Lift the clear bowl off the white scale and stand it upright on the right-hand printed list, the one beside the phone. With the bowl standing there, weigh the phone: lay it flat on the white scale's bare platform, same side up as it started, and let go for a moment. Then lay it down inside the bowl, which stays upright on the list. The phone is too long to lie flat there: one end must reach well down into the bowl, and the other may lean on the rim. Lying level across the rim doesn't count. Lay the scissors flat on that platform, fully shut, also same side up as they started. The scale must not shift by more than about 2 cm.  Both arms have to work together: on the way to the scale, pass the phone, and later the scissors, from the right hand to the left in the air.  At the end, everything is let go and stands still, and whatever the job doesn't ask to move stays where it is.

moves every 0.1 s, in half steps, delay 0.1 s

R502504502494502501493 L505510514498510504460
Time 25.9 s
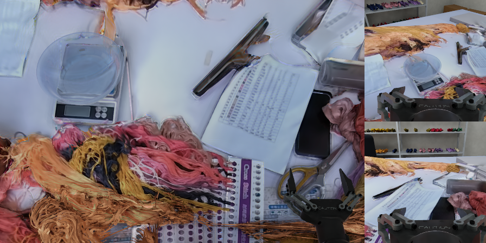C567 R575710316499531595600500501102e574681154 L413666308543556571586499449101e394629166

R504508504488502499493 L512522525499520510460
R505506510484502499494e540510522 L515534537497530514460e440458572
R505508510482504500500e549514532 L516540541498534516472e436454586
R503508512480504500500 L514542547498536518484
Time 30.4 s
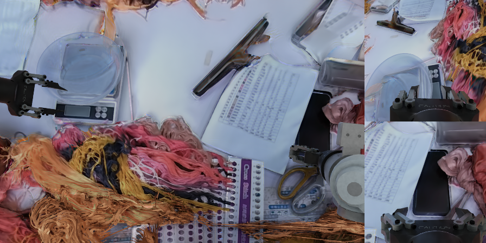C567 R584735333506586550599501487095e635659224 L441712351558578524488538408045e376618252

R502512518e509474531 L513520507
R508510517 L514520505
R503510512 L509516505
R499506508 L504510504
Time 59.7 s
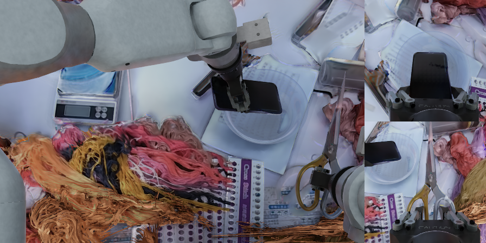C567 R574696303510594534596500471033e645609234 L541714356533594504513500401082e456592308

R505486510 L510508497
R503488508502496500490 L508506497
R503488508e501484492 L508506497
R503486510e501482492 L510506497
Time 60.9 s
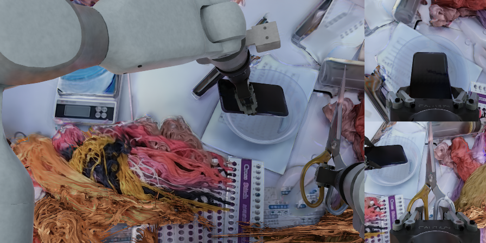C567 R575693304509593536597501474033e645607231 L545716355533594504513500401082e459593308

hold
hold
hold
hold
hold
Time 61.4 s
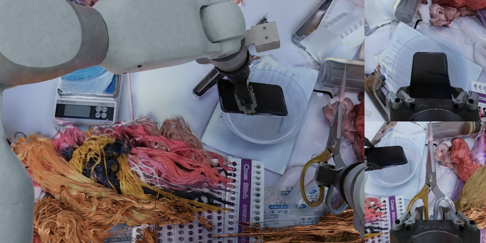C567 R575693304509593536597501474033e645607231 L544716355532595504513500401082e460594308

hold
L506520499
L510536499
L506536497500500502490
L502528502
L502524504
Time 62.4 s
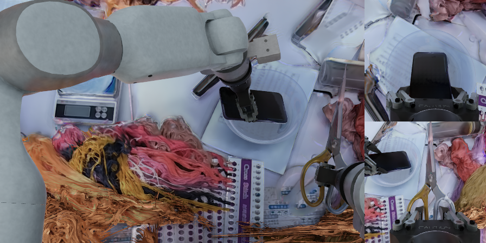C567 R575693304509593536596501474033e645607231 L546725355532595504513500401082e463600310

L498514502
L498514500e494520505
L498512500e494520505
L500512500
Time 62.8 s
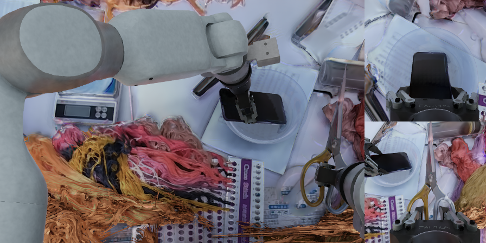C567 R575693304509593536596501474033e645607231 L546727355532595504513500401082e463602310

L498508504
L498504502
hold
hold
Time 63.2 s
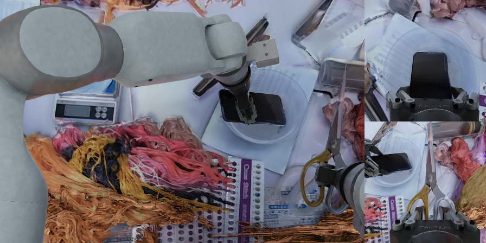C567 R575693304509593536596501474033e645607231 L546728355532595504513500401082e462603310

hold
L498502500498500502516
L500502500498500502516
L500502500500500500514
L498504496500500500505
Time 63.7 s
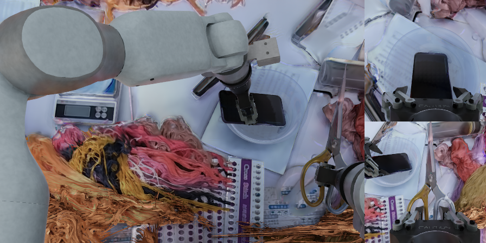C567 R575693304509593536596501474033e645607231 L547728355532595504513500401095e463603310

L498504496
hold
hold
L494482501
L488464499
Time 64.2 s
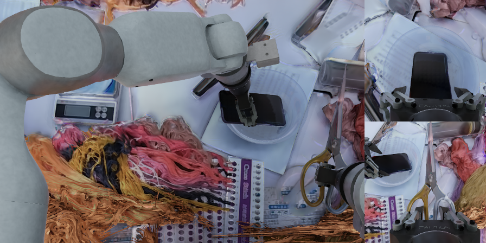C567 R575693304509593536596501474033e645607231 L546728355532595504513500401097e462602310

L480442500
L475436494500502500500
R497498506500490500490 L471436491500508498460
R491496511500480500490 L465438489500514496460
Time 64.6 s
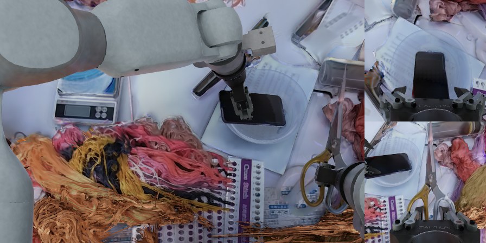C567 R575693304508593536597501475033e645607231 L542717355532595504512500401092e457595308

R490494517500470500490 L461442488500514496462
R488492519500464500490 L459442490500514496481
R488490521500464500490 L461442488500516496493
R488490521500464500490 L459440490502516498500
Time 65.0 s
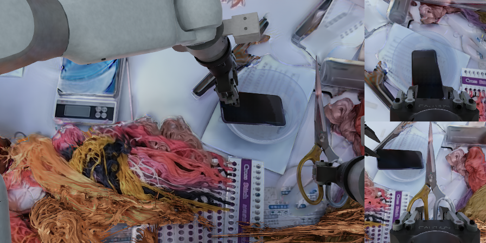C567 R572692307500593537600501498033e646606229 L535705352535594500501500400051e449585305

R488490523502464500490 L461440488502516498500
R488490521500464500490 L461442488500516496500
R482494522500464500490 L459442490500516496500
R484492526500464498490 L459440492500516496500
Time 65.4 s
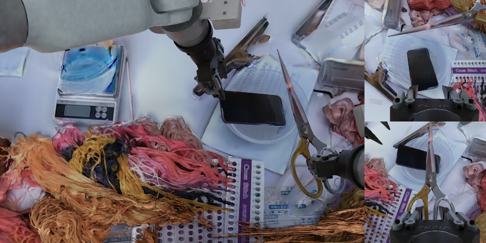C567 R568690311489593536597502525033e645602229 L527693350536593496489500401051e441578300

R477494532500466498490e456388542 L459440490500516496500
R469496539502466498490 L457444490500516498500
R456500540500466498490 L455448488500516498500e458484476
R449504537498466498490e452456569 L453450486500518498500e458488476
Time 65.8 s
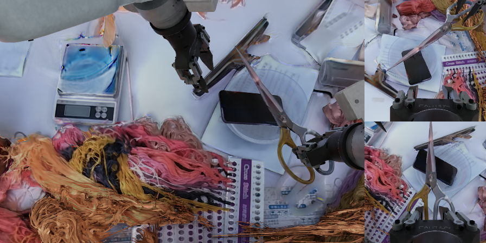C567 R561689317480593532587501550033e637583237 L518682347537592491477500403051e435572295

R445502539500466498490e448458569 L459456488500514498500
R450504541500468500490 L467460491502512500500
R448504541498466500490 L481480494502508500500
R446502543500466500490e438470566 L494494499
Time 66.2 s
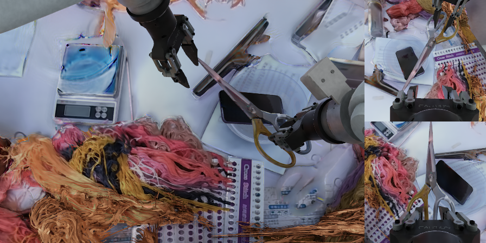C567 R549689324473593526571501571032e628577250 L510674345537592487467500406051e429570291

R444500543500466500490e428462563
R454500540500468498490
R475500530500482500490
R474502523500486500490
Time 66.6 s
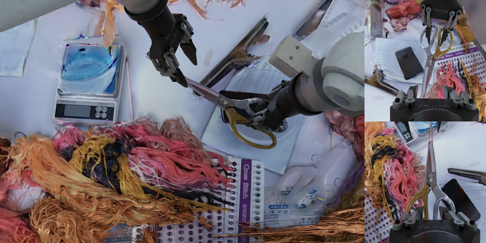C567 R539689332468593519553501585032e616571262 L510674345537592487466500406051e428570291

R470502521500484500490e439468532
R468502521500482500490e431462531
R486500521500486498490
R496500516
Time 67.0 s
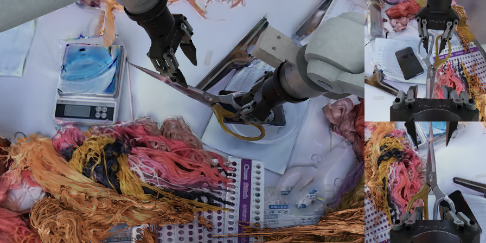C567 R532689335466593515542501591032e606567267 L510674345537592487466500406051e428570291

R491502511500496500490e467484511
R489502507500494500490e461482512
R491500509500492498490
R497500512
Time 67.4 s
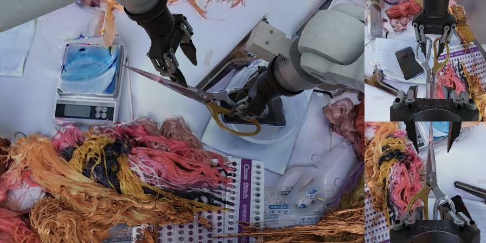C567 R530689337465593513537501593032e601565270 L510674345537592487466500406051e428570291

R493500509500496500490
R490502505500494502490
R489502507500494502490e481496510
R493502507e479496508
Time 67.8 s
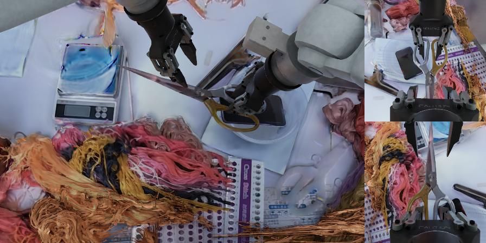C567 R529689338465593512534500594032e599565271 L510674345537592487466500406051e428570291

hold
hold
hold
hold
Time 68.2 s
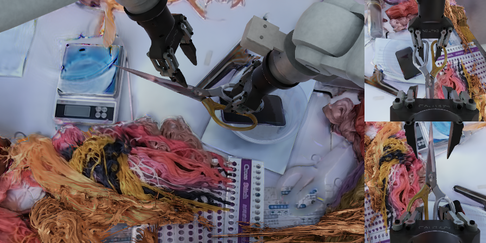C567 R528689339465593512533500594032e597565272 L510674345537592487466500406051e428570291

L504520498498500498500
L510540495498500496500
L511550491
L511540491498502496500
L509532493
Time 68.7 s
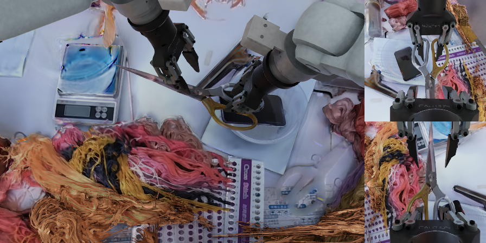C567 R528689339465593512533501594032e597565272 L512680345539591487466501406051e428573293

L508528495
L508518495
L507516493
L508514495
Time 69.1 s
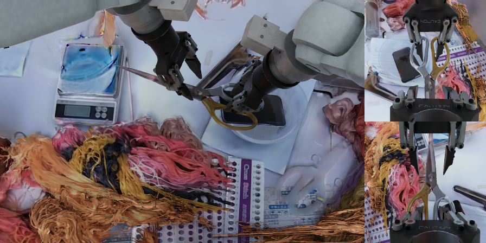C567 R528689339465593512533501594032e597565272 L513685344539591486466501406051e429575295

L506514495
L506512495e496512504
L506512495
L506512495
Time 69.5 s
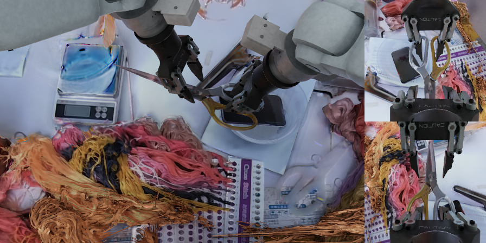C567 R528689339465593512533501594032e597565272 L514687344539591486465501406051e429577296

L506512497
L504508498500500498460
L504504498500500500460
L502502498500500500460
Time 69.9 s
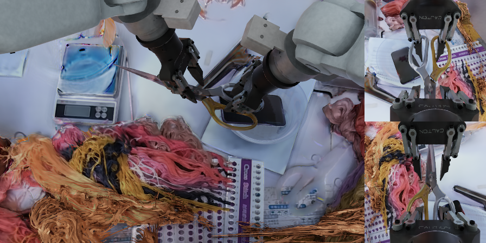C567 R528689339465593512533501594032e597565272 L514688344540591486466501406036e429578296

L502502496498500500469
L502502496498500500470
L502502496498500500470
L502502496
L502502496
L502500496
L502500496
L502500496
L502500496
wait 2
R500500502500500500517
R500500502500500500517
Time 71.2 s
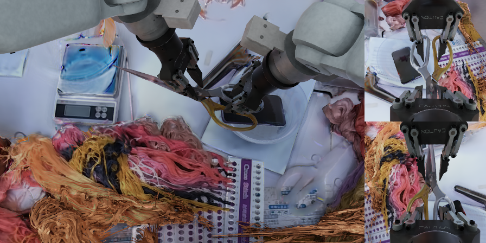C567 R528689339465593512533501594033e596565272 L514688344540591486466501406031e429578296

R500500502500500500515
R500500496498498500505
R500502496
R500502496 L500498504
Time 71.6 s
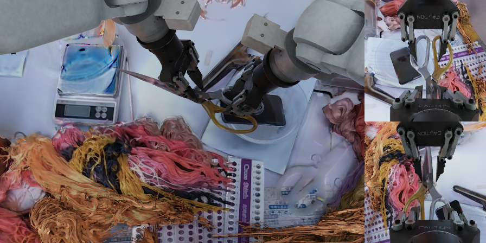C567 R528689339465593512533501594048e596564272 L514689343540591485466500406031e429578296

R500502496 L500498504
R511478491 L500498504
R523454488 L500498504
R543448484500502500540 L483498510499500494490
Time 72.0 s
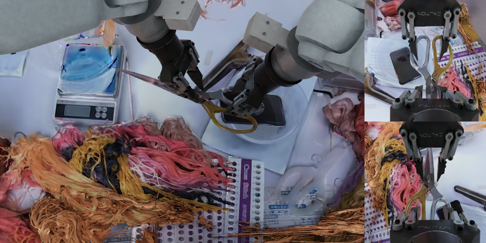C567 R529686339464593511532501595048e597563270 L514689343540591485466500406031e428578296

R554458475500500498540 L465498515497500490490
R565476468498500498540 L442506527497494490490
R565486468498500500525 L437512534497492492490
R567492466498500500513 L435520538498486496490
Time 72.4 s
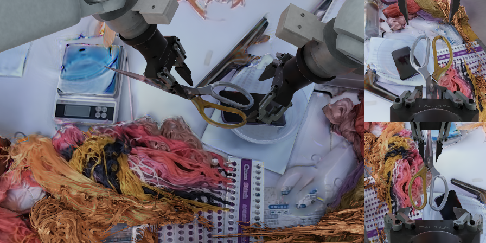C567 R540679335465593512533500595092e604559261 L508689345546588484466500406031e423581295

R565492466500500500505 L440528542500482498490
R556492471 L441530540500480498490
R546496472 L441530540500480500490
R524498482 L441528540500480500490
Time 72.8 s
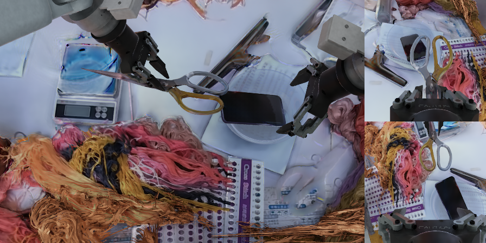C567 R553677330465593512533500595101e611558252 L496694353548587489477500403031e417586294

R507500491 L444528541500480500490e471530495
R499500494 L440532542500480500490e471532495
R499500494 L442528542502480500490
R499500494 L444526541502480500490
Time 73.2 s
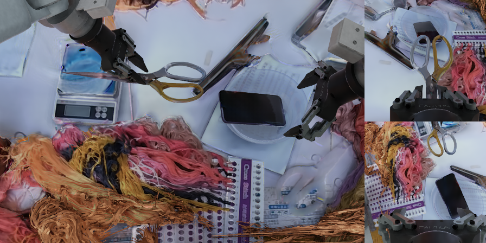C567 R555677329465593512533500594101e612558250 L485701360550587495490500400031e412591293

R499502494 L441530540500480500490
L439532540500480500490
L438530542500480500490
L440528542500480500490
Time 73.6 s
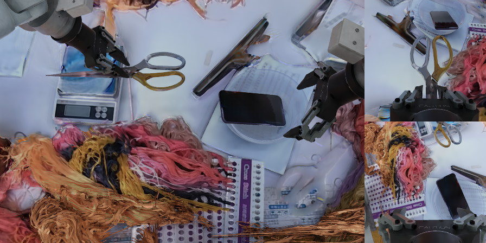C567 R554677328465593512533500595101e612558250 L474707367550587502504500400031e410595293

L440528542500480502490
L439530540500480502490
L437530540500482500490
L437534538500486500490
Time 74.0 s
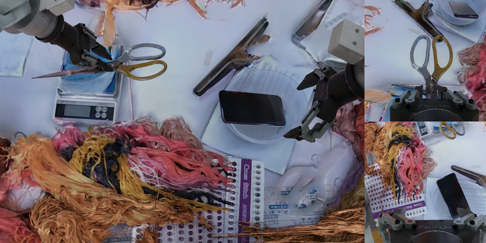C567 R554677328465593512533500595101e612558250 L463713375549587508516500401031e409600294

L443534535502490500490
L466520523e496528502
L473518517
L473520517
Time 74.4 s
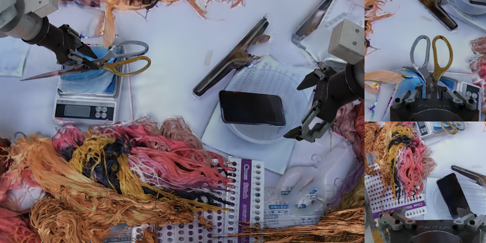C567 R554677328465593512533500595101e612558250 L454719380549587511521500402031e409607295

L467528515
L483514514
L491510511
L493512507
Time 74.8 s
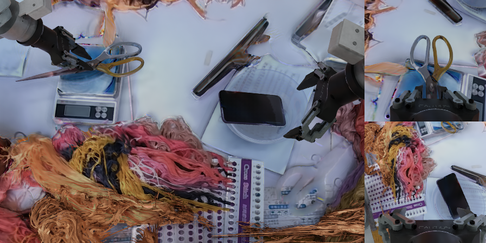C567 R554677328465593512533500595101e612558250 L450723382548587511522500402031e410611296

L492516505
L494512505
L497508506
L496506504
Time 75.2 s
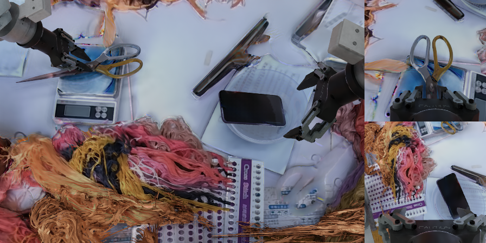C567 R554677328465593512533500595101e612558250 L449726382548587511522500402031e411614297

L498508502
L500508502
L500508502
L498506504
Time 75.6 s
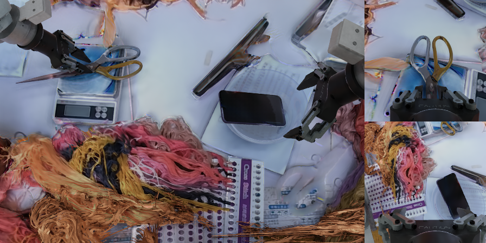C567 R554677328465593512533500595101e612558250 L448728382549587511522500402031e411615297

L498504504
hold
hold
hold
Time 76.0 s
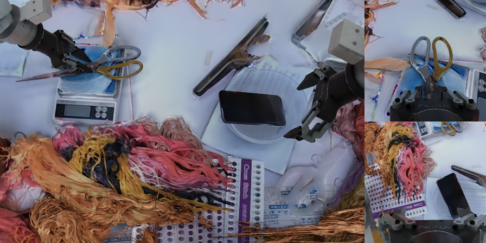C567 R554677328465593512533500595101e612558250 L449728383549587511522500402031e412615297

L498502498500500500525
L498502498500500500525
L498502498500500502522
L498502498500500502507
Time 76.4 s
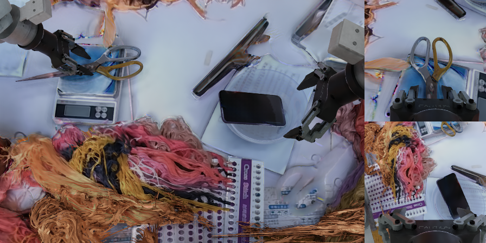C567 R554677328465593512533500595101e612558250 L449728383549587511522501402050e412615297

hold
hold
hold
L490482497
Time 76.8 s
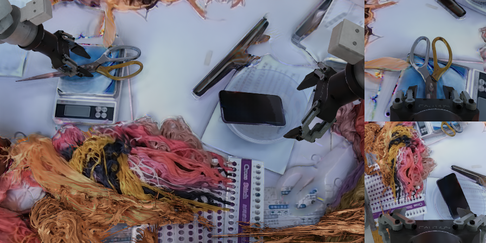C567 R554677328465593512533500595101e612558250 L449728383548587511522501402054e411615297

L482464496
L471438493500500500540
L470428485498500500540
L470416485500500498537
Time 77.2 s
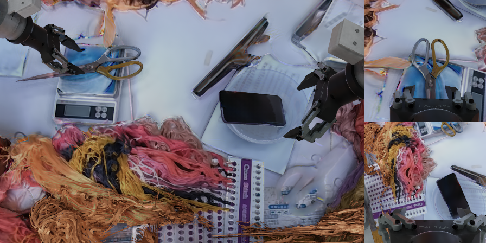C567 R554677328465593512533500595101e612558250 L444719382548587511522501402073e408610294

L476414480500500498518
L480424482500500500507
L486438483
L495470488
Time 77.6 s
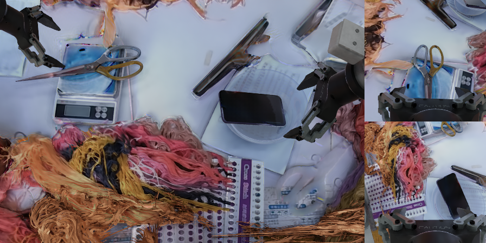C567 R554677328465593512533500595101e612558250 L439703379548587512522501403100e402601288

L498492496
L502504496
hold
hold
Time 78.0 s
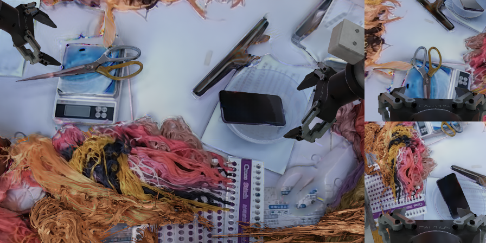C567 R554677328465593512533500595101e612558250 L438700378548587512522501402100e400599286

hold
hold
hold
hold
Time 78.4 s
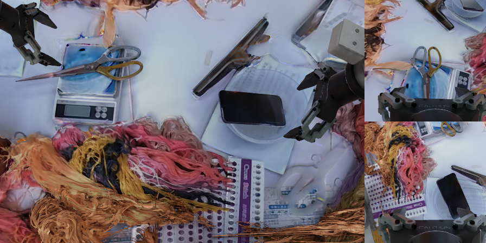C567 R554677328465593512533500595101e612558250 L438700378548587512522501402100e400599286

hold
hold
hold
hold
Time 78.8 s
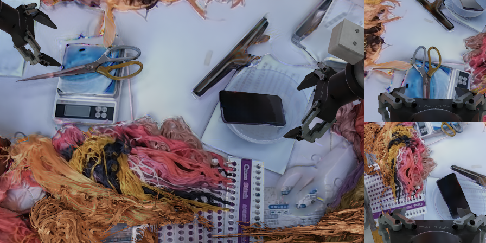C567 R554677328465593512533500595101e612558250 L438700378548587511522501402100e400599286

hold
hold
hold
hold
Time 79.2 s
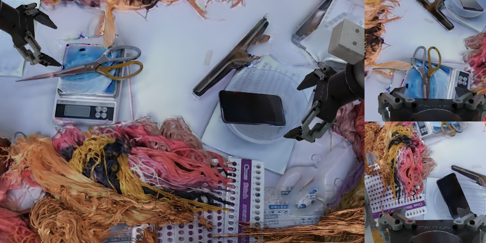C567 R554677328465593512533500595101e612558250 L438700378548587511522501402100e400599286

done
